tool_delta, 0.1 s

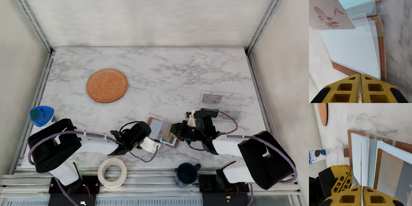R 80 900 386, -78 53 33, 50 85 -18, 0. L -27 926 390, 36 74 58, -42 68 -60, 0. Camera 944, 1 86 51, 100 -1 0

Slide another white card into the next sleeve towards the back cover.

R498505500499499501499 L500514508495499502501
